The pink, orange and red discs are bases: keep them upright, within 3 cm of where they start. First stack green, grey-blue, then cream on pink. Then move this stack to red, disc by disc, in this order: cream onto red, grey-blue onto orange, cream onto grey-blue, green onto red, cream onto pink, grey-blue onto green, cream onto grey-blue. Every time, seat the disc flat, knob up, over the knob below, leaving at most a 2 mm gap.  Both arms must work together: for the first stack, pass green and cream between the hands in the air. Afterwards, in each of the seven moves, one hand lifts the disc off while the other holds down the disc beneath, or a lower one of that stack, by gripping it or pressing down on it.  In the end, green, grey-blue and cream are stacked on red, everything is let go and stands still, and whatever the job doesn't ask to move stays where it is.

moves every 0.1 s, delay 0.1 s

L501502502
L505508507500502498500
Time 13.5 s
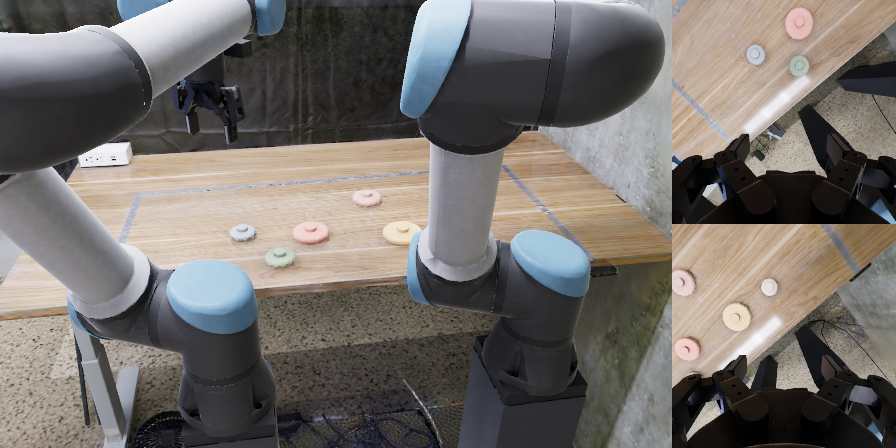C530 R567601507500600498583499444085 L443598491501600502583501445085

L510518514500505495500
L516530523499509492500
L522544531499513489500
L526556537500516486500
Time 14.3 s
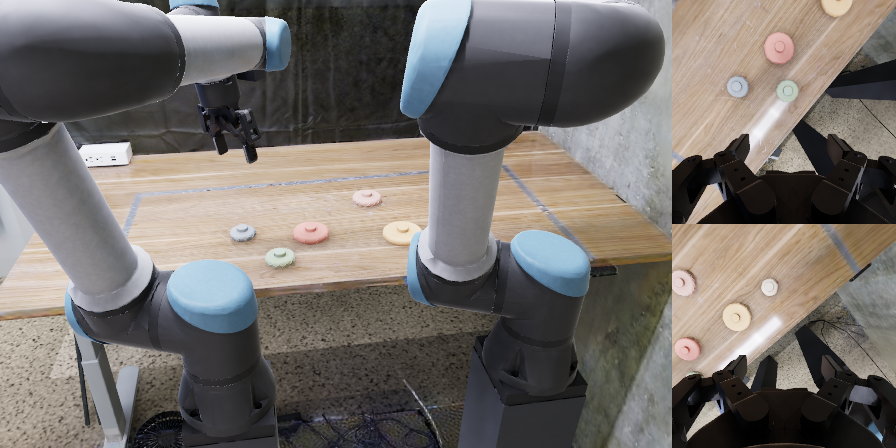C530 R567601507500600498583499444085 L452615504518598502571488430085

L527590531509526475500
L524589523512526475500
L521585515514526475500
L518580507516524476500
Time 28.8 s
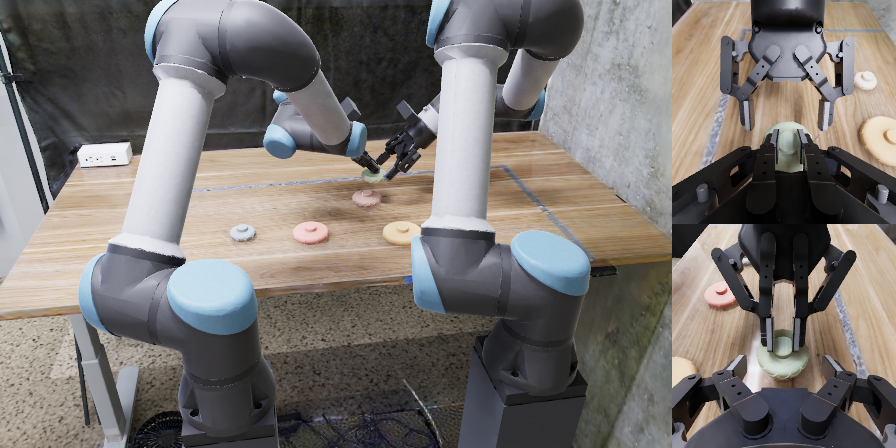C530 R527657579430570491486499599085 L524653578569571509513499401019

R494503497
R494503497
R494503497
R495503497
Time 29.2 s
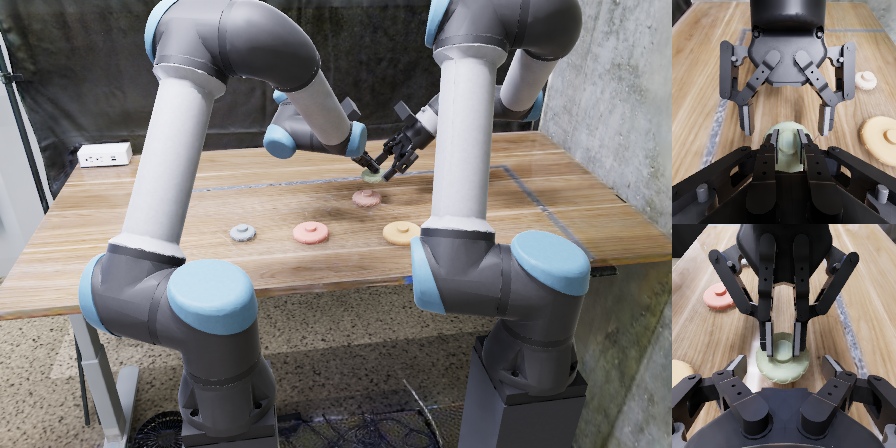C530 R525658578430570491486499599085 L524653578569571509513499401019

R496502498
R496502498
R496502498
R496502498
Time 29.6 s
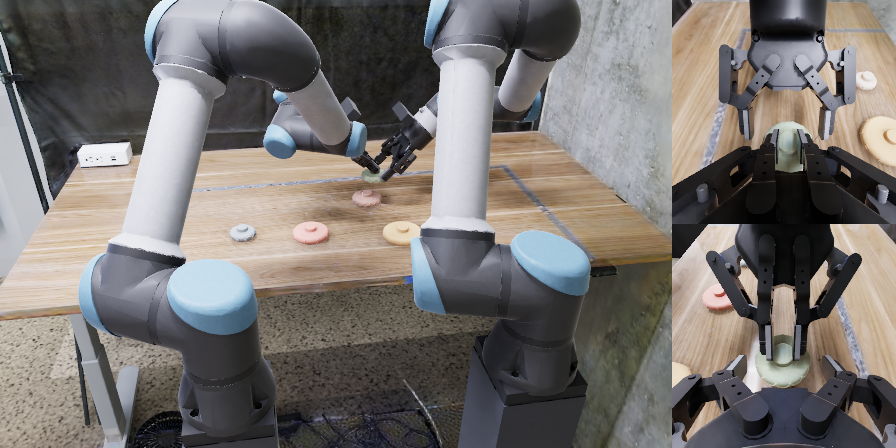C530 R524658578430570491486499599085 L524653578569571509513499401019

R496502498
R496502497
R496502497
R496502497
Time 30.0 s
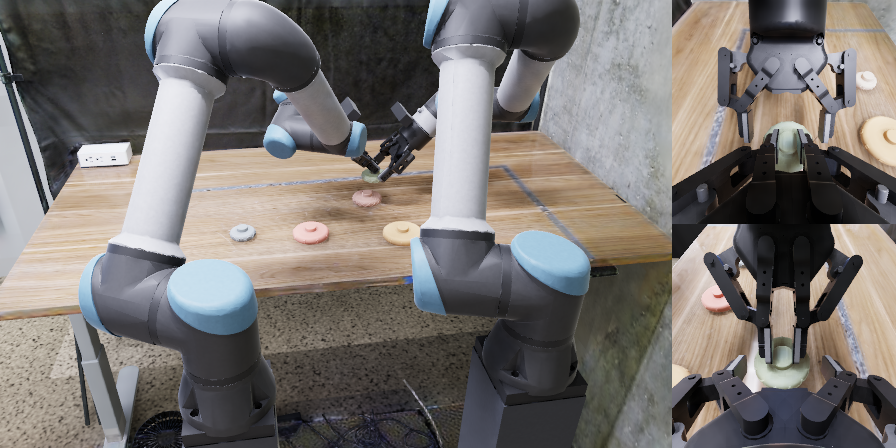C530 R523658578430570491486499599085 L524653578569571509513499401019

R496502497
R496502498
R497502498499500500485
R498502498499500500485
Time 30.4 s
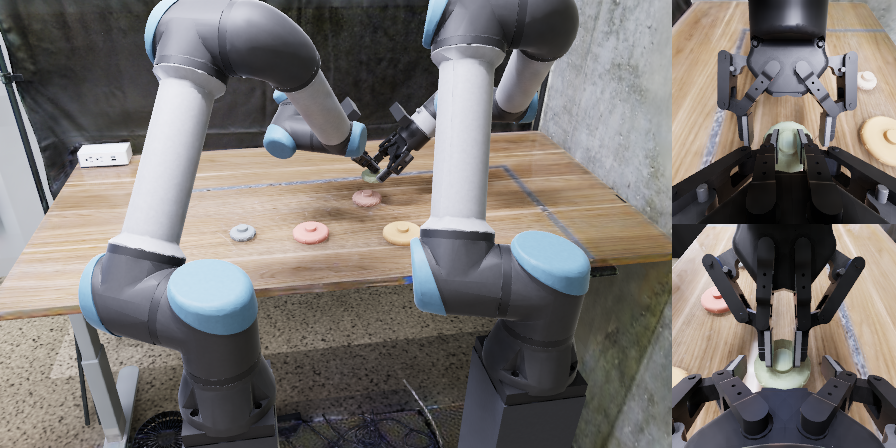C530 R522658578430570491486499599085 L524653578569571509513499401019

R499502498499500500478
R499501498499500500479
R500501499500500500460
R500501499500500500460
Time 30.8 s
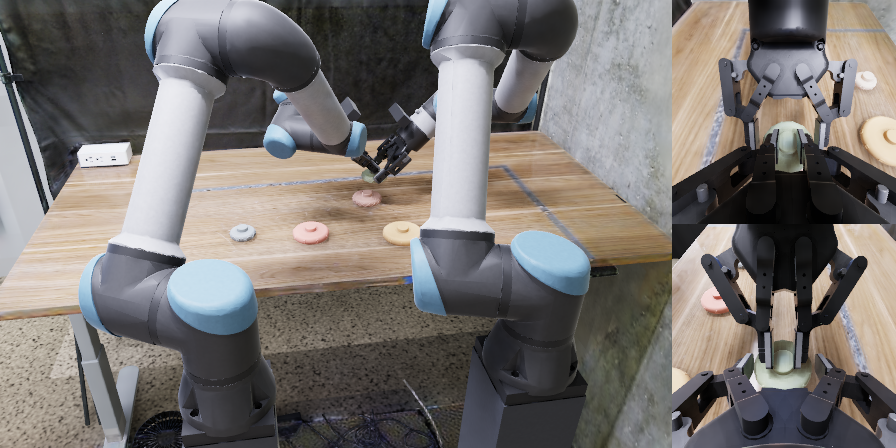C530 R522658578430570490486500599067 L523653578569571509514499401019

R500500499500500500460
R500500500500500500460
R500500499500500500460
R500500499500500500460
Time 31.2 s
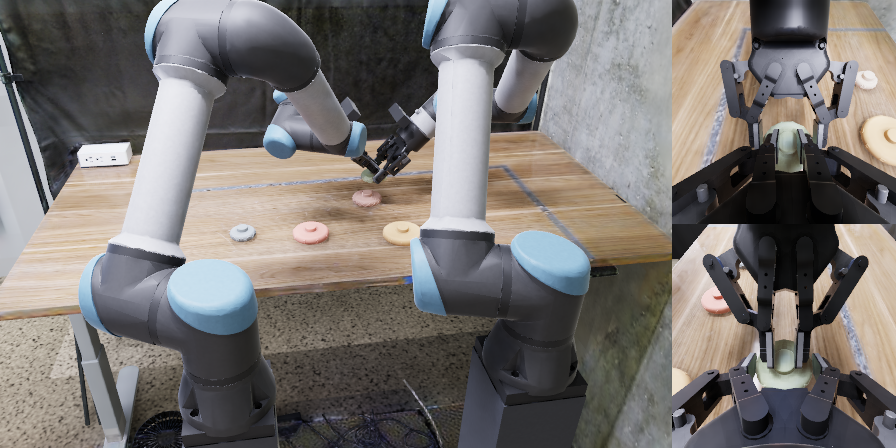C530 R522658578430570490486500599062 L523653578569572509514500401019

R500500500500500500460 L500499500501500499515
L500498499501500499515
L493491498501500499515
L486484497500500499515
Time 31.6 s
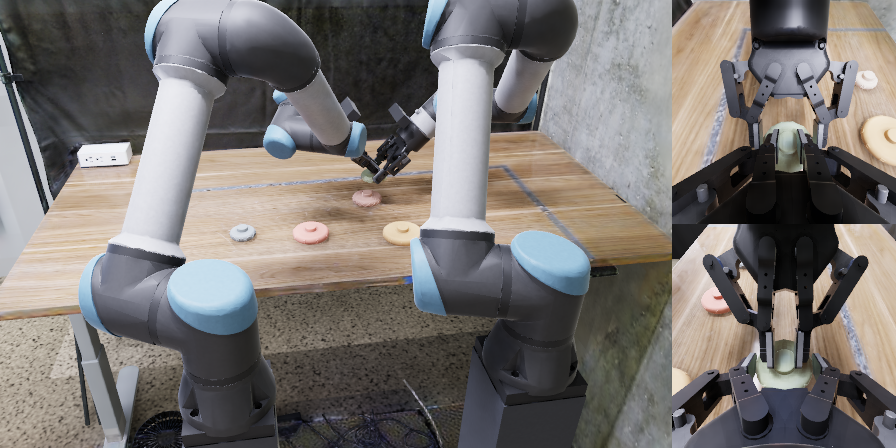C530 R522658578430570490486500599062 L523653578569571509514500401023

L471474495500500499507
L457466493
L447461492500500500506
L440458491500500500506
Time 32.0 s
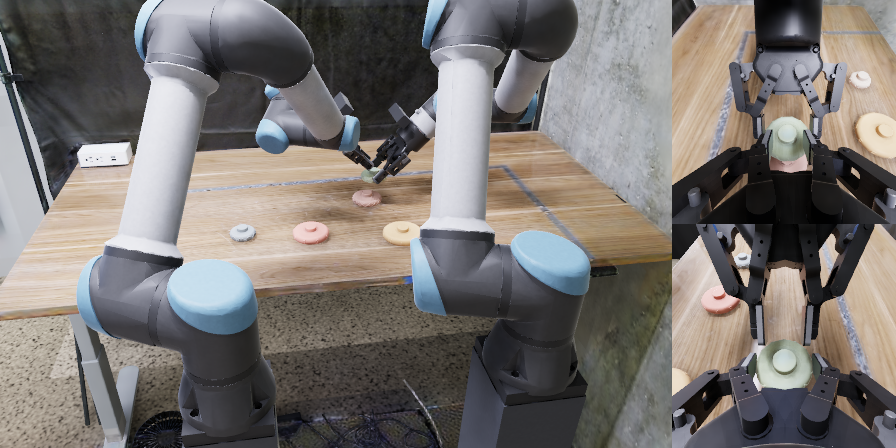C530 R522658578430570490486500599062 L518648577570571509514500401034

L452467492500500500506
L466476494500500500506
L480485496
L490492498
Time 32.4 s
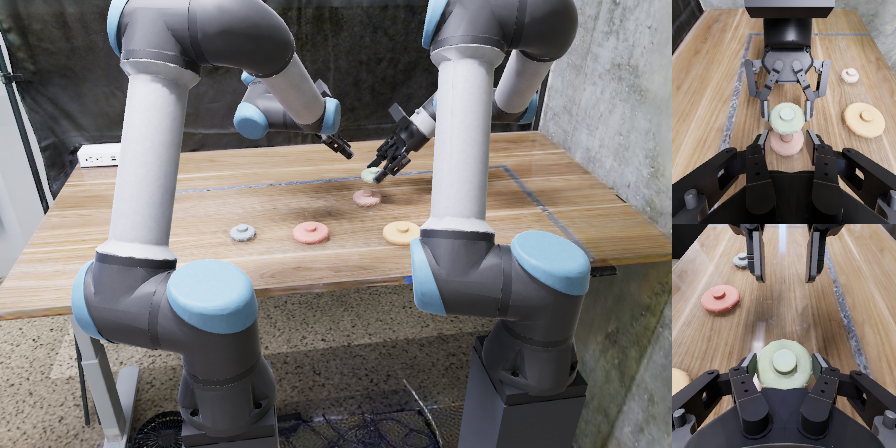C530 R522658578430570490486500599062 L506640576570571509514500401040

L495495499
L497497499
L498497499
L499498499
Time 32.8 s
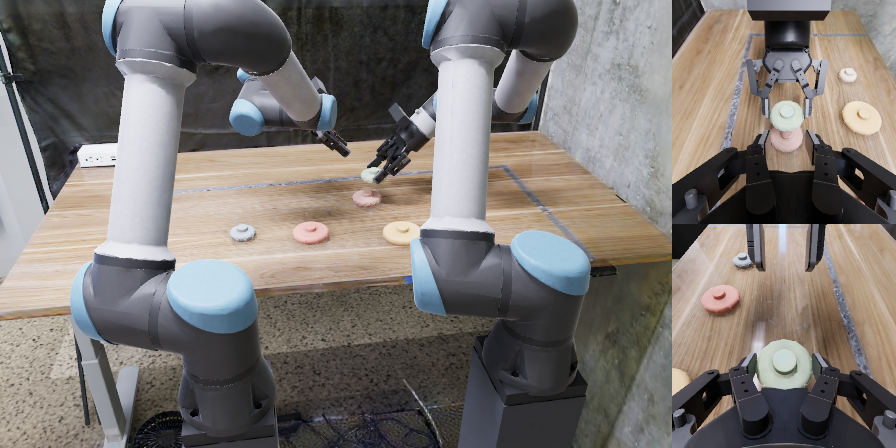C530 R522658578430570490486500599062 L504639575570571509514500401040

hold
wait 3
R496504499
R491508498
R491508498
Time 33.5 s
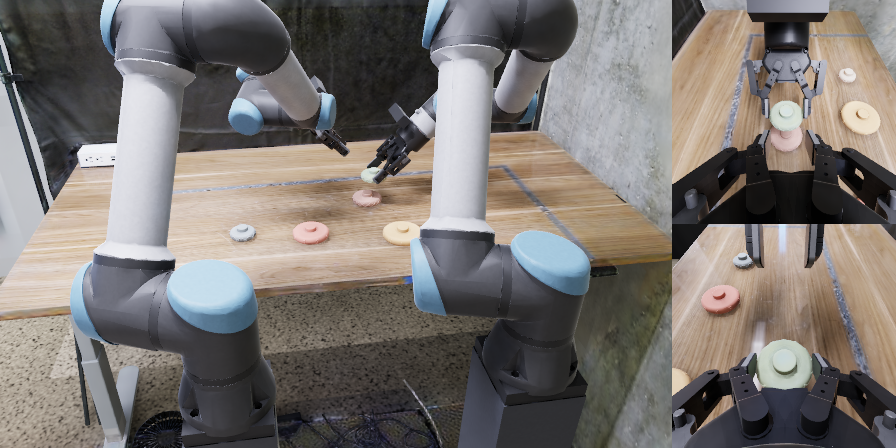C530 R522659578430570490486500599062 L504638575570571509514500401040

R489512498
R489514498
R490516498
R492517498
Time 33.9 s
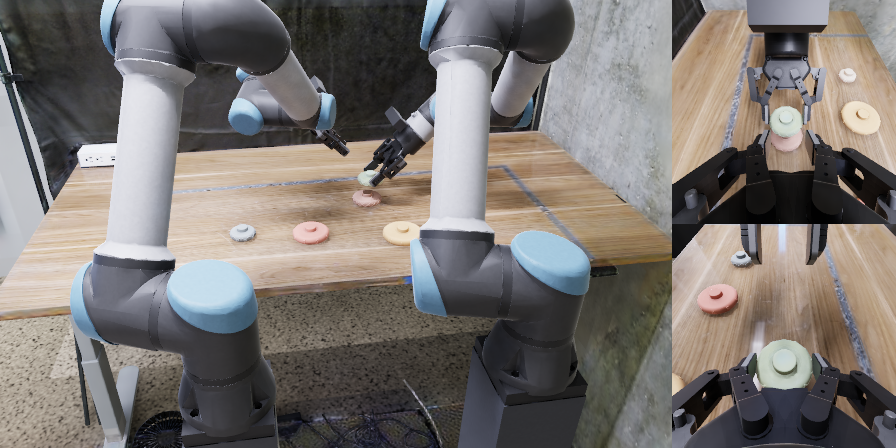C530 R519661578430571490486500599062 L504638575570571509514500401040

R494517498
R495517498
R496516498
R497515498
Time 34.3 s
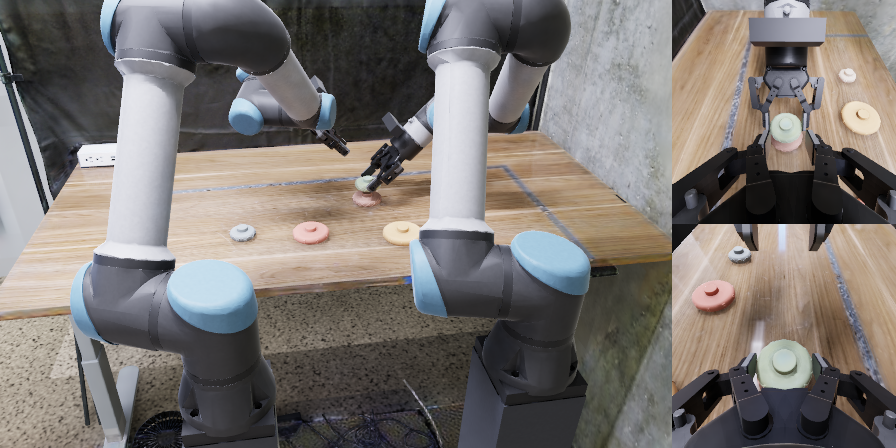C530 R518665577430571490486500599062 L504638575570571509514500401040

R498514499
R499513499
R499512499
R499511499
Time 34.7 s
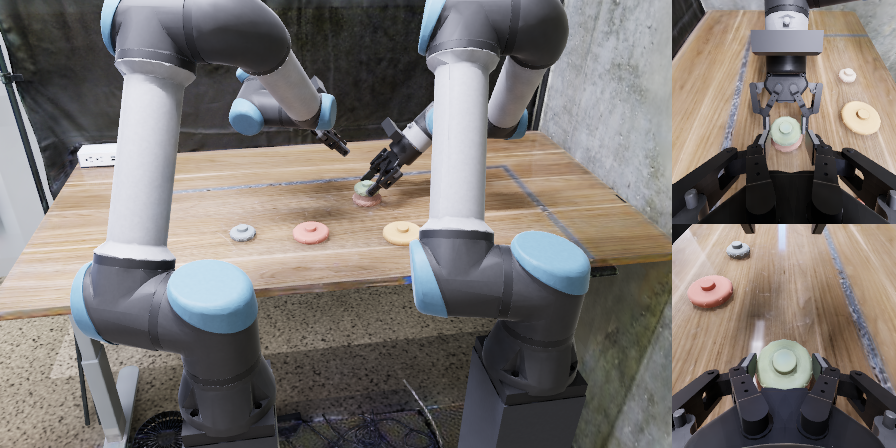C530 R518668577430571490486500599062 L504639575570571509514500401040

R499509499
R499506499
R499504498500500500515
R499503498500500500515
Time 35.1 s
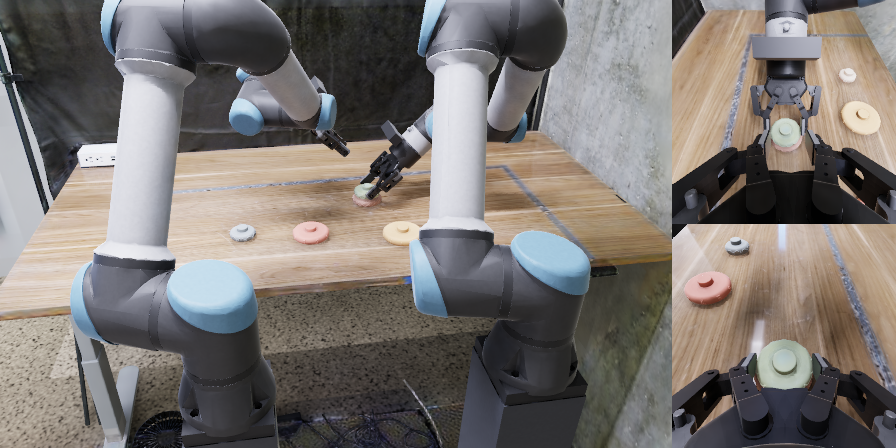C530 R518670577430571490486500599062 L504639575570571509514500401040

R500496498500500500515
R500490499500500500515
R501480499500500500511
R502471500
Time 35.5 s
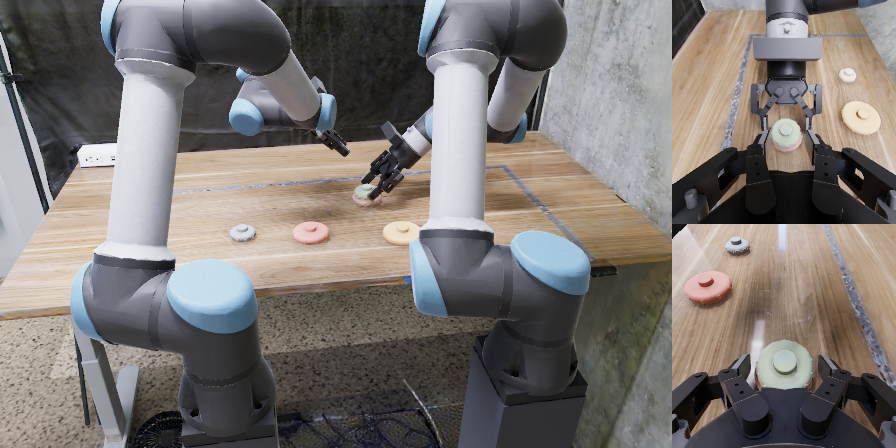C530 R517670577430571490486500599077 L504639575570571509514500401040

R521461503500500500460
R539453507500500500460
R557447510500500500460
R568444512
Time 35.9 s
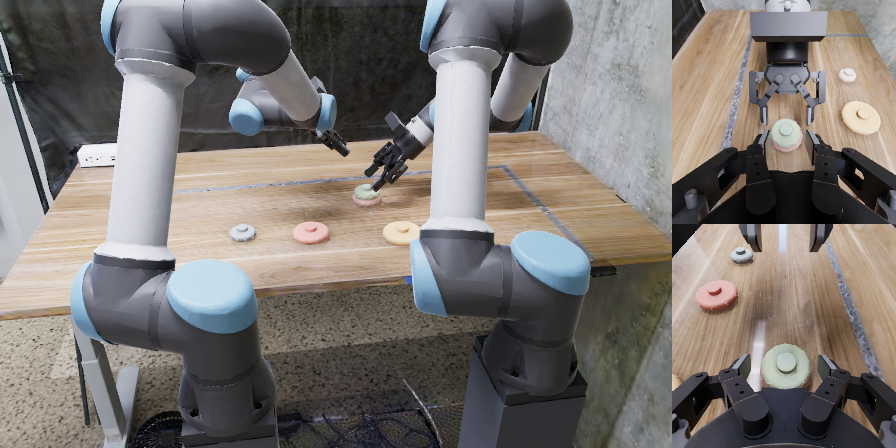C530 R521662577430570490486501599069 L504639575570571509514500401040

R556455510501500500474
R540468507501500500489
R524480504
R513488502
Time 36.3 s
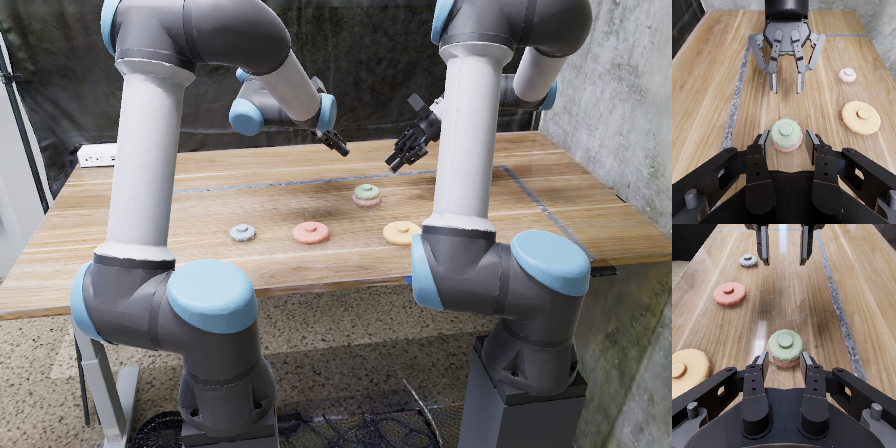C530 R534652579429570490486501599037 L504639575570571509514500401040

R507492502
R504494501
R502495501
R501497501
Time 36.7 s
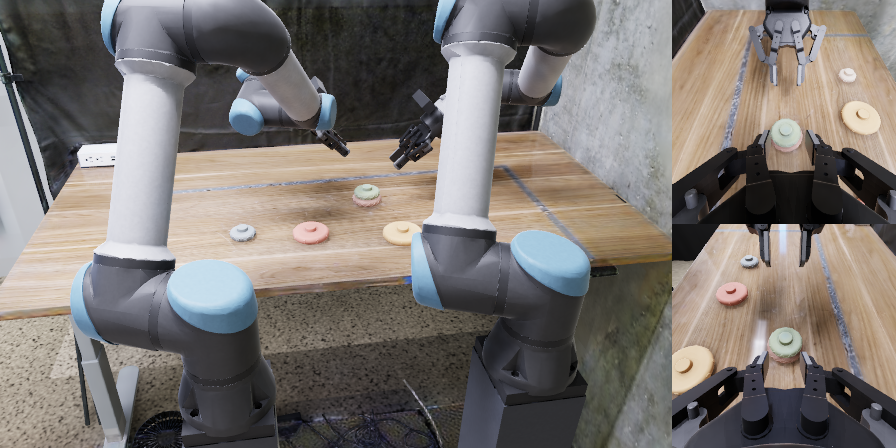C530 R536650579429570490486501599037 L504639575570571509514500401040

hold
hold
hold
hold
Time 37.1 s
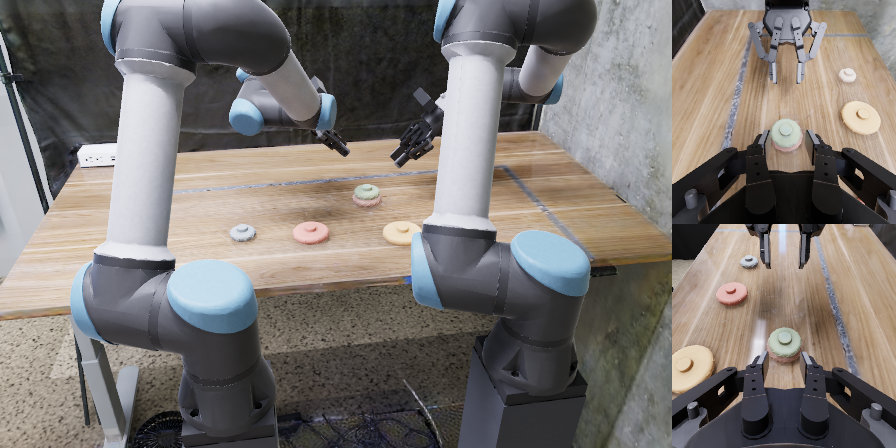C530 R537649580430570490486500599037 L504639575570571509514500401040

hold
L489505497
L461516488500500501500
L423532473
L384548451500500502500
L398542455
L382548436
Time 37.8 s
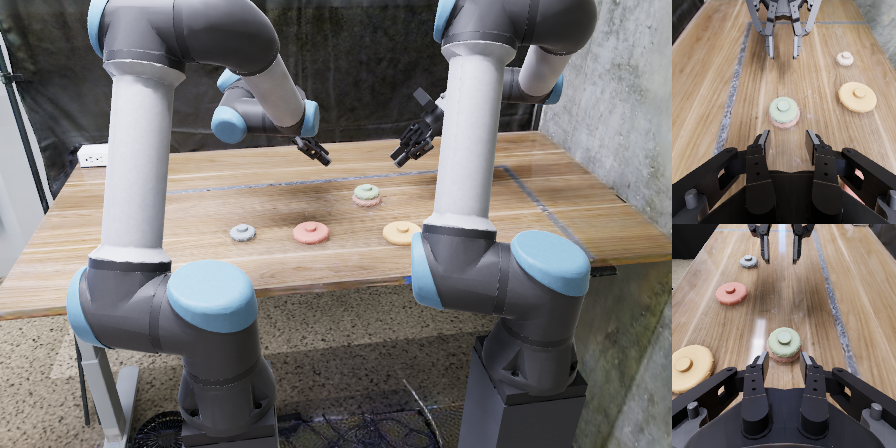C530 R537649580430570490486500599037 L489645571569572509513500401040

L414535448
L403540431
L402541418500500499500
L422533431
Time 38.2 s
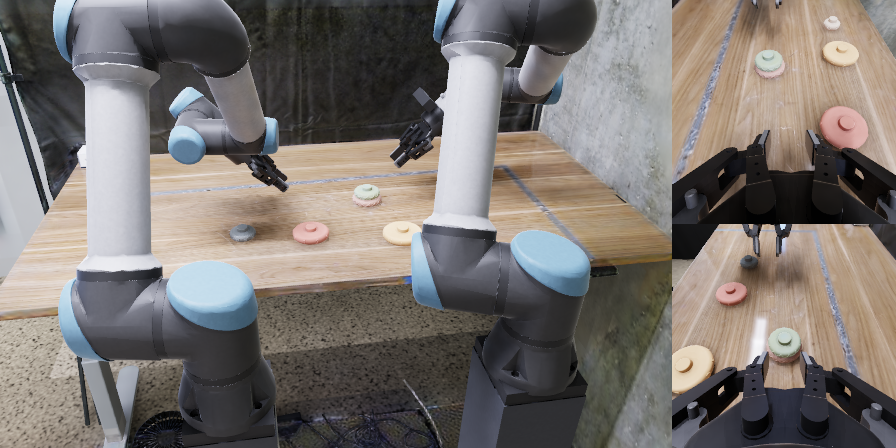C530 R537649580430570490486500599037 L464655558568573509513500401040

L429530428500500498500
L447523440
L464515456
L478509471
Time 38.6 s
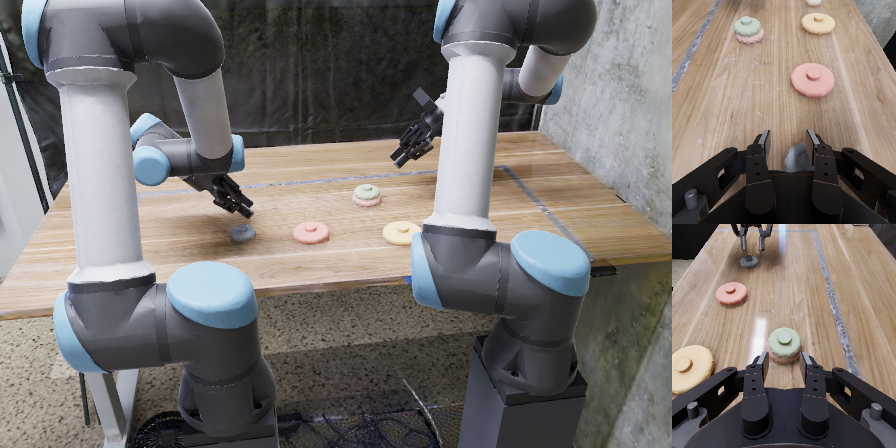C530 R537650580430570490486500599037 L446663542569572509513500401040

L488504483
L494502491
L497500495
L499500497
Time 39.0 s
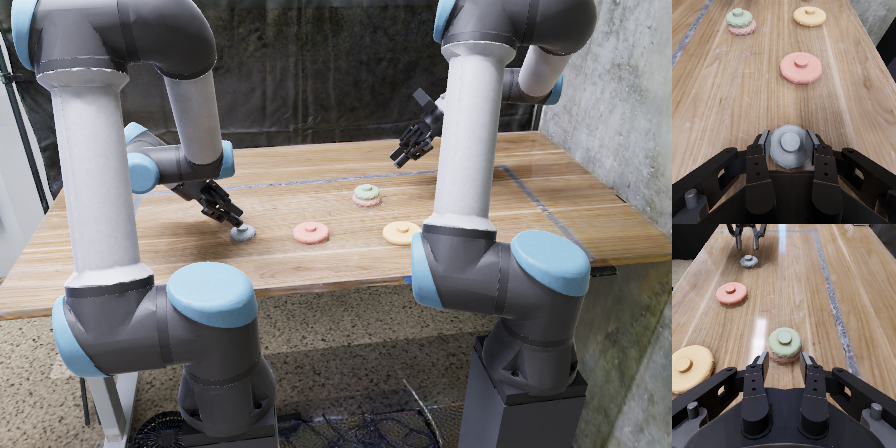C530 R537650580430570490486500599037 L442665536569571509513500401040

hold
hold
hold
L501499502
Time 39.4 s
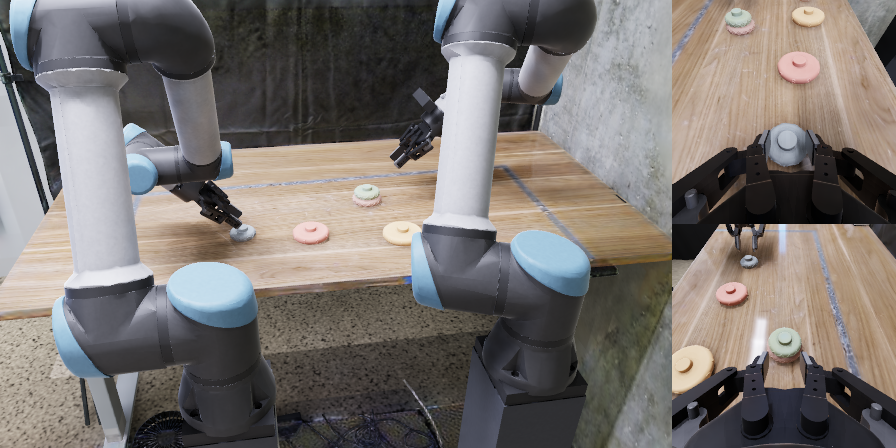C530 R537650580430570490486500599037 L442665536570571509513500401040

L501499502
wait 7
L502503500
L504505500
L505508500
L506510499
L505512498
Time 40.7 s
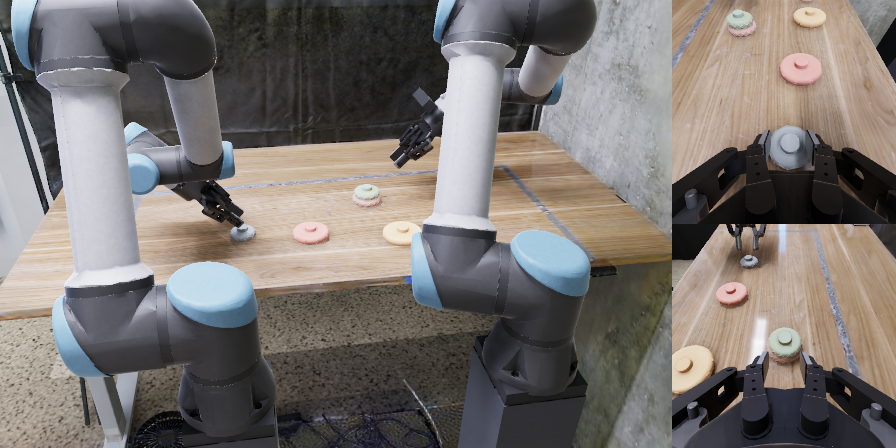C530 R537650580430570490486500599037 L442665537569571510513501401040

L504513497
L503513497
L503513497
L502511497
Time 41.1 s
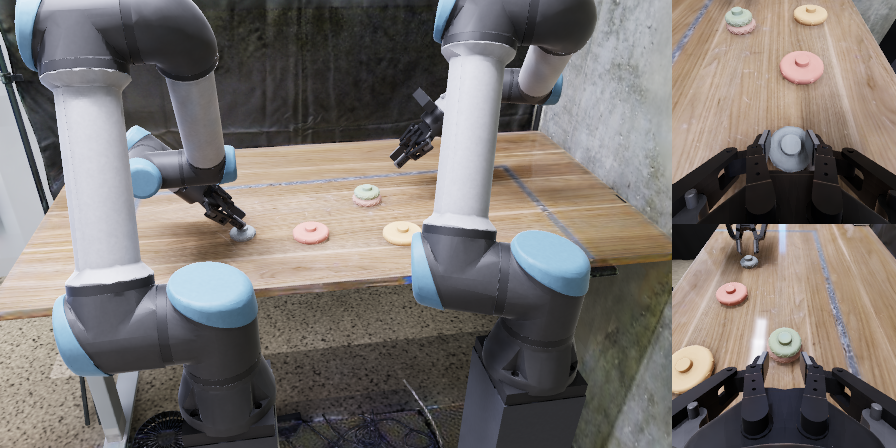C530 R537650580430570490486500599037 L443667537569571510513501401040

L502509497
L501507497499500499460
L501505496499500499460
L501505496499500499460
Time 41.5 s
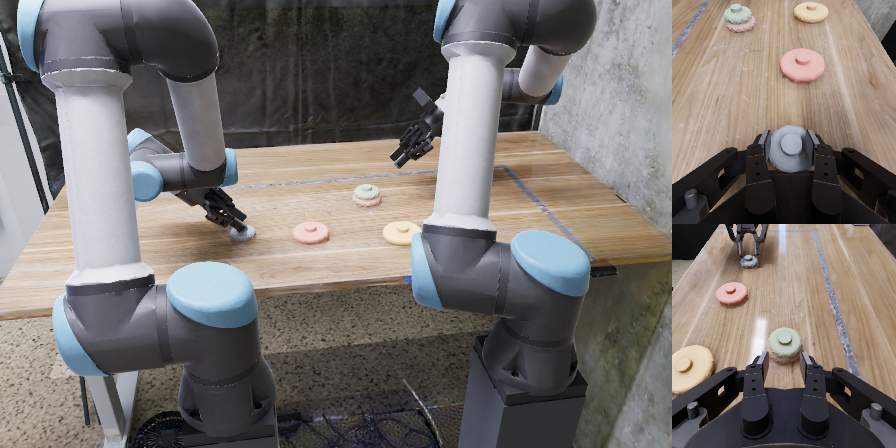C530 R537650580430570490486500599037 L444668537569571510513501401039

L501504496
L500497497499500499475
L500490497499500500481
L506478501499500500481
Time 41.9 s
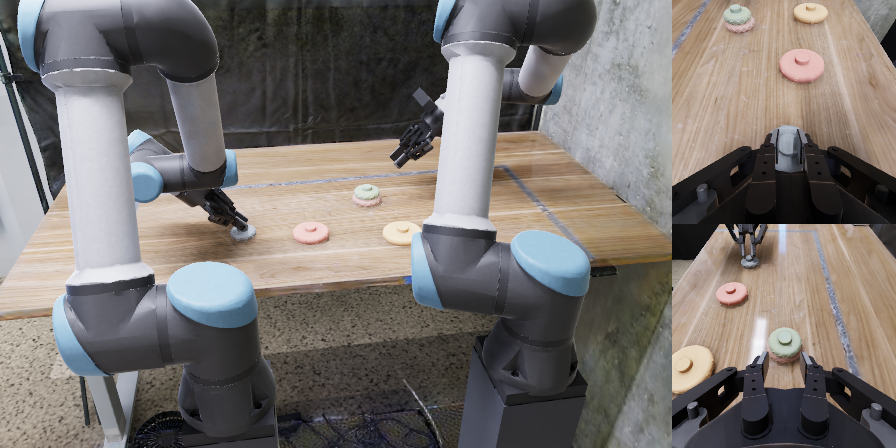C530 R537650580430570490486500599037 L444668537570571510513501401019

L513467505499500500481
L519458510
L523453513
L518461511
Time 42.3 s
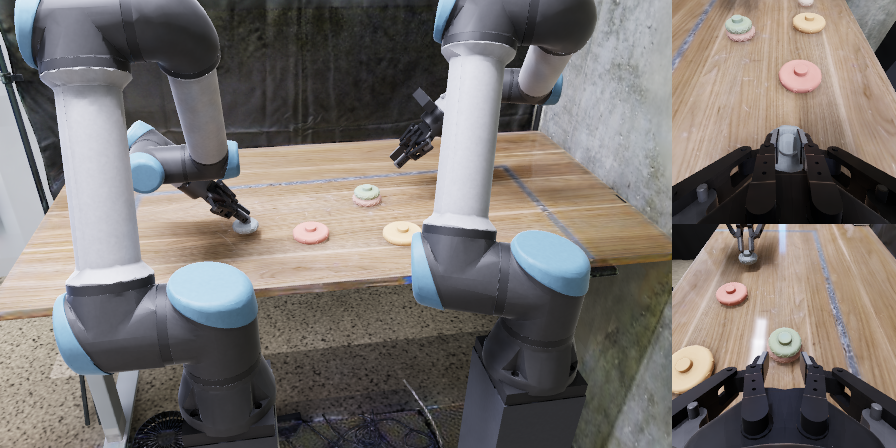C530 R537650580430570490486500599037 L447662537570571509513499401019

L513472509
L507482506
L504490504
L502493502
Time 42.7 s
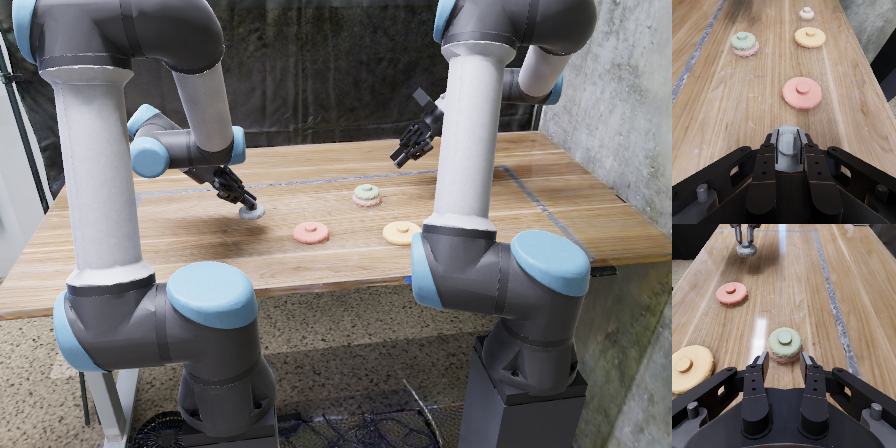C530 R537650580430570490486500599037 L450655539570571509513499401019

L501495502
L500496501
L500498501
hold
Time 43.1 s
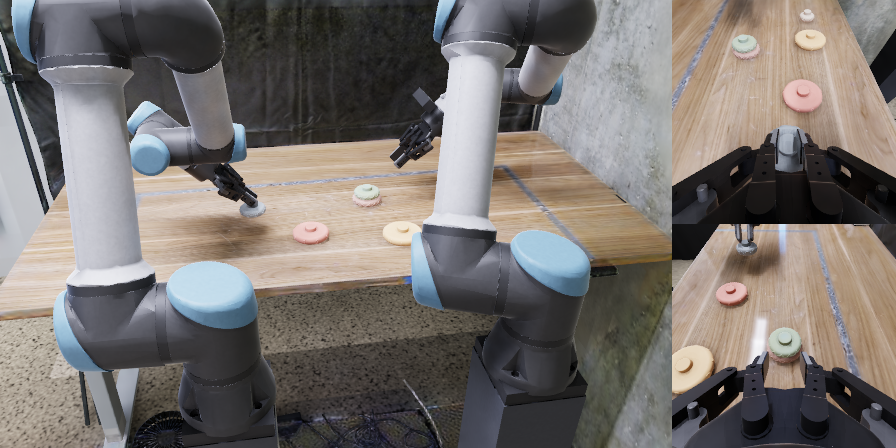C530 R537650580430570490486500599037 L451654540570571509513499401019

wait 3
L506501507
L524502526500500501490
L553503552500500502490
L588505577
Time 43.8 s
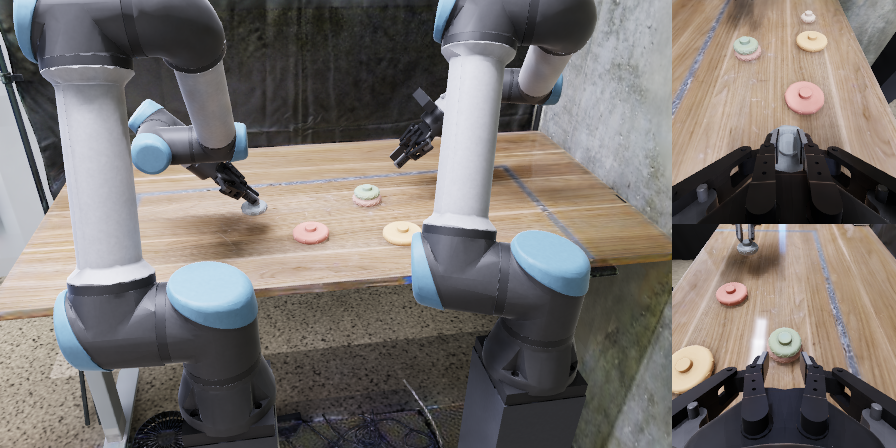C530 R537650580430570490486500599037 L452654542570571509513500401019

L579505567
L607505577
L629506576
L608505560
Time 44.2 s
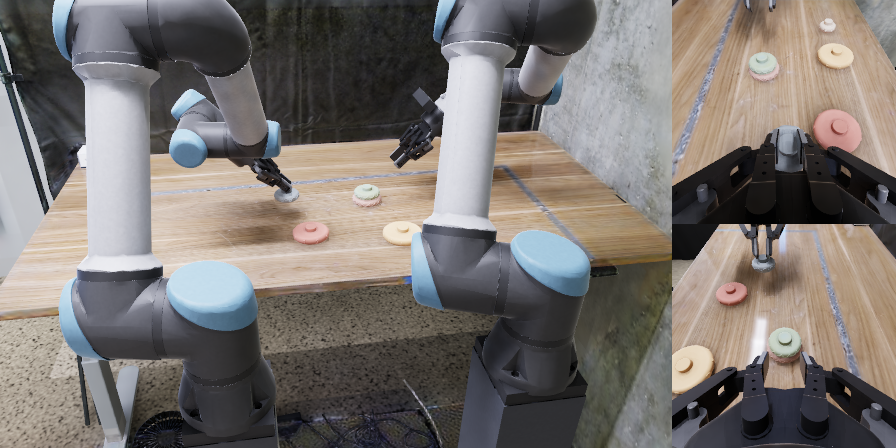C530 R537650580430570490486500599037 L473654559569572509513500401019

L622506556
L620506545500500498490
L605505535
L577505523
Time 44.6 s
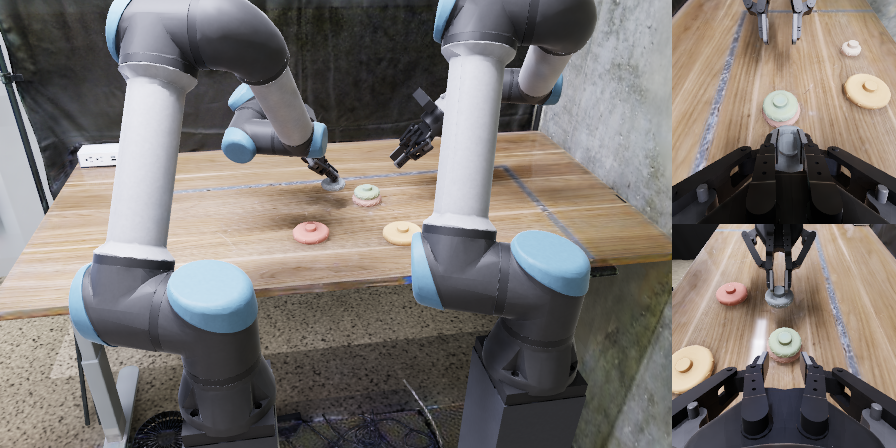C530 R537650580430570490486500599037 L501655573569572509513500401019

L548504513
L526504506
L512504503
L505504501
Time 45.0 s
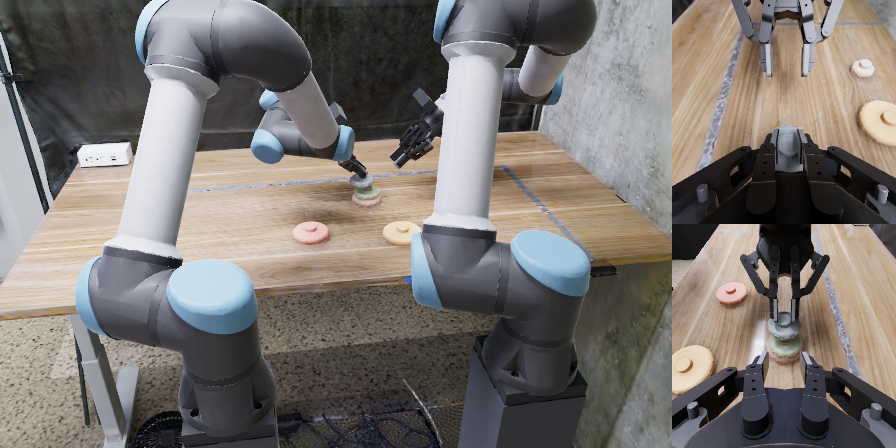C530 R537650580430570490486500599037 L516655577570571509513500401019

L502503501
L501503500
L500502500
hold
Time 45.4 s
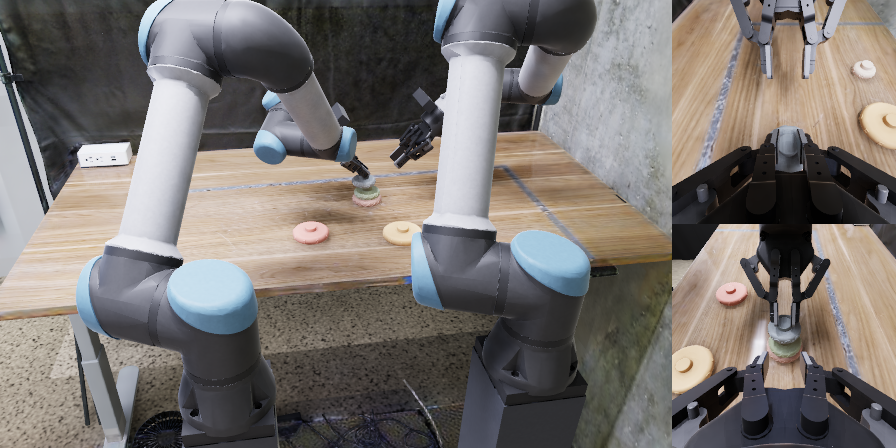C530 R537650580430570490486500599037 L517656577570571509513500401019

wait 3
L502501501
L505501501
L507503501
L508505502
L507506501
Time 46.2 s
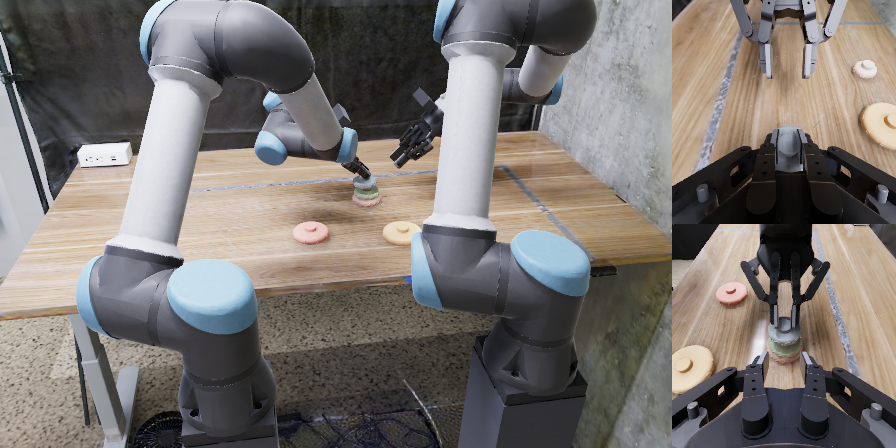C530 R537650580430570490486500599037 L518656577570571509513500401019

L505508501
L503508501
L502508500
L501508500
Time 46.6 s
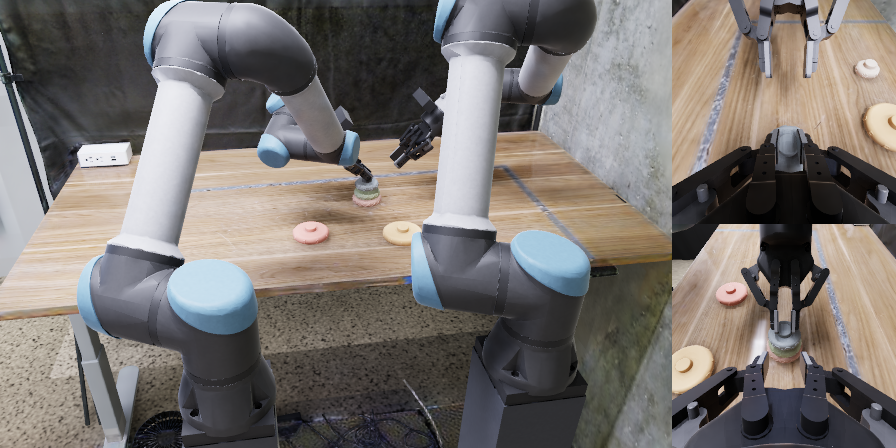C530 R537650580430570490486500599037 L519658577570571509513500401019

L501507500
L501506500
L501504500
L501503500500500500517
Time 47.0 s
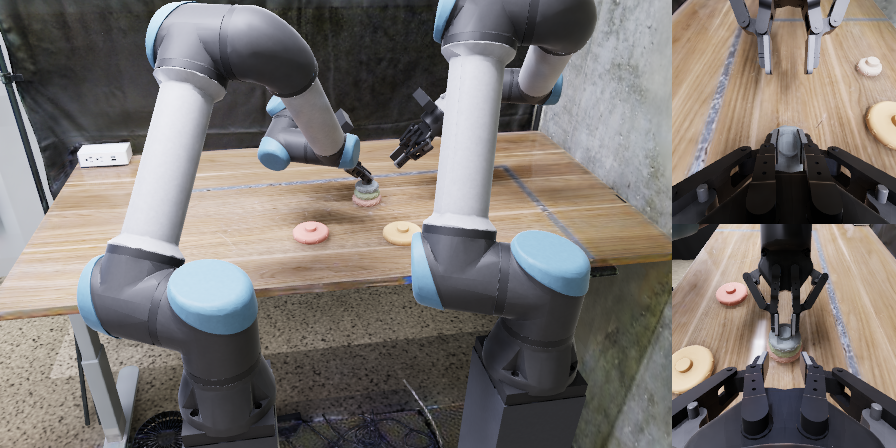C530 R537650580430570490486500599037 L519660578570571509513500401019

L501502500500500500517
L500494499500500500517
L499486499500500500517
L486477497500500500540
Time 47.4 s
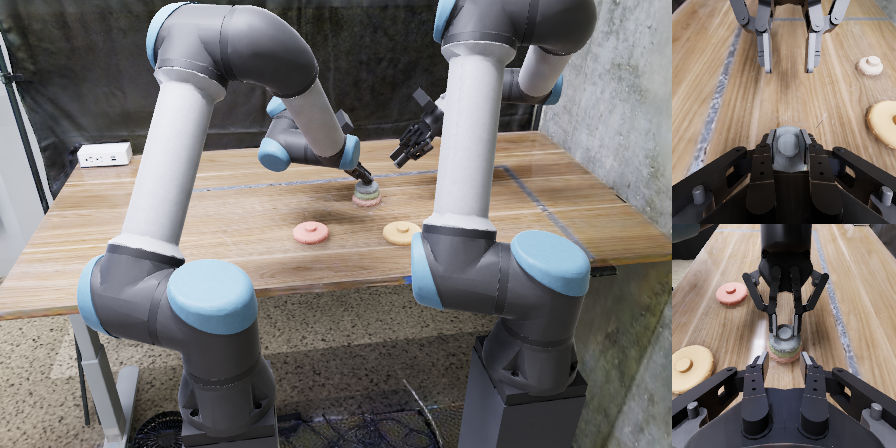C530 R537650580430570490486500599037 L520660578570571509513500401031

L474469496500500500533
L462465494500500500533
L453463492500500500533
L449462491500500500518
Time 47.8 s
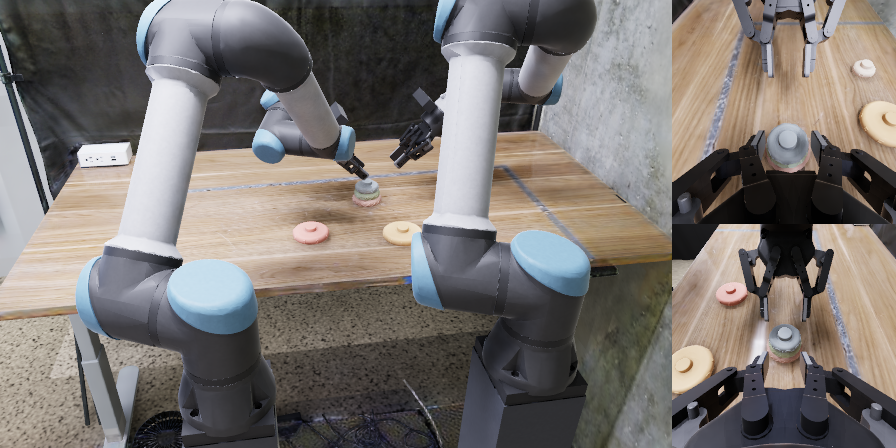C530 R537650580430570490486500599037 L515654577570571509513500401058

L447461491
L459470492
L471478494
L483487496
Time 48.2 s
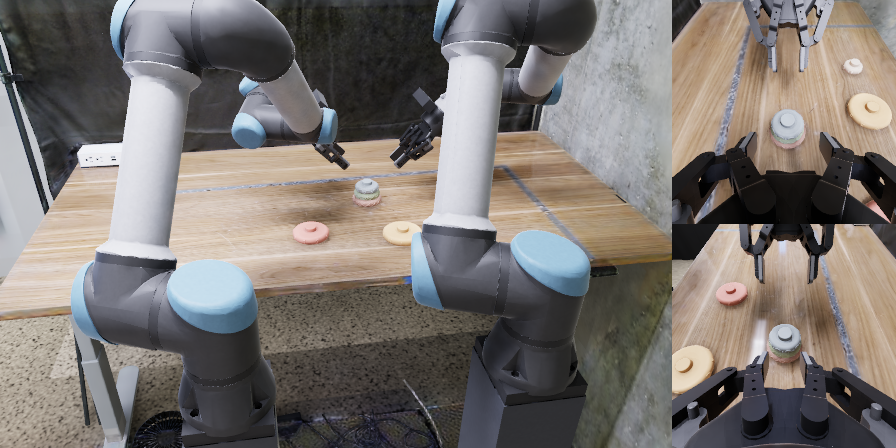C530 R537650580430570490486500599037 L504646576570571509513500401069

L490492497
L494495498
L496496498
L498497498
